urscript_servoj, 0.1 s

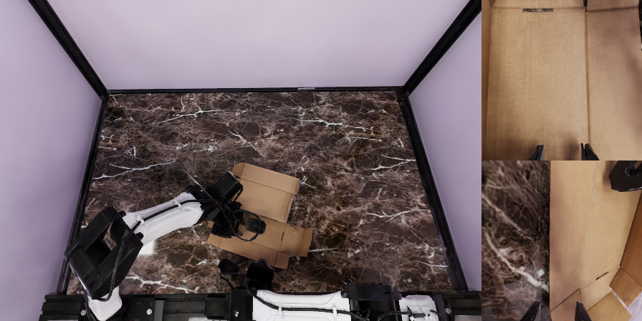R joints 92 138 108 -75 36 21, 111 4 40, 58 -21 -79, 75 -25 61, 28. L joints -46 114 68 -31 26 59, 221 63 25, -17 -46 -87, -95 31 2, 26. Camera 40 58 908, 42 0 -91, -1 -100 -1
servoj([1.6090, 2.4005, 1.8925, -1.3073, 0.6337, 0.3731]) # right
rq_move(178) # right
servoj([-0.8048, 1.9833, 1.1928, -0.5340, 0.4469, 1.0231]) # left
rq_move(183) # left

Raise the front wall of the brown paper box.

servoj([1.6076, 2.3927, 1.8792, -1.2967, 0.6301, 0.3767]) # right
rq_move(176) # right
